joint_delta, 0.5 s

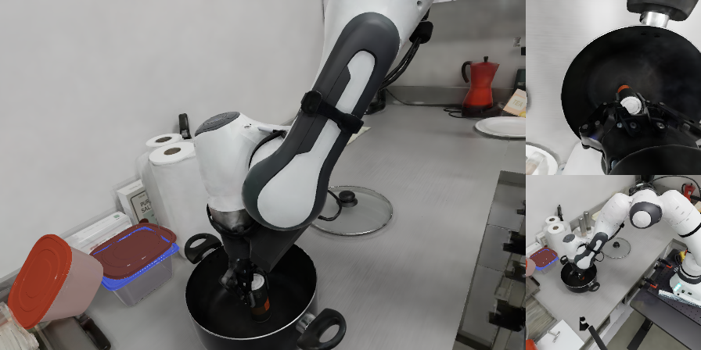R joints 22 52 6 -96 -10 145 32, 578 310 67, -3 -1 -100, -3 100 -1, 41. Camera 258 596 529, 60 -66 -45, -78 -62 -13

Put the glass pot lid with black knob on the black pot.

R498437502443499511504546
